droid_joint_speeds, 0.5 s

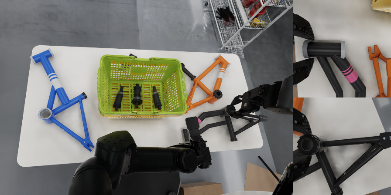R joints -100 -53 147 -95 125 -29 -16, 378 -408 87, 4 -1 -100, -94 34 -4, 49. L joints -36 5 -101 -84 114 -14 60, 228 -178 25, 22 -27 -94, 7 -95 29, 43. Camera 150 212 894, 33 -21 -92, -7 -98 20

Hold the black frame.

[0.36, -0.12, -0.64, 0.32, -1.54, -0.40, 0.93, 0.63, 0.00, 0.00, 0.00, 0.00, 0.00, 0.00, 0.00, 0.72]
